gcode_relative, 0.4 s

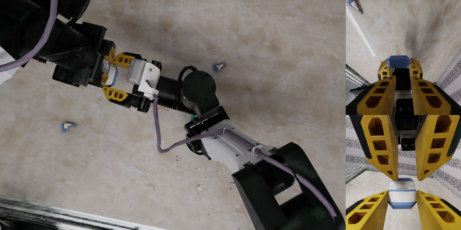R 348 135 161, 9 99 5, 98 -10 18, 44. L 347 136 206, 16 -27 -95, 97 -12 20, 22. Camera 154 -24 769, 23 4 -97, 19 -98 0

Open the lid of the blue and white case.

T1 G91 G1 X0.0 Y0.0 Z0.0 A0.0 B0.0 C0.0 S0.0
T2 G91 G1 X-0.7 Y0.2 Z-0.2 A0.0 B0.0 C0.0 S22.2
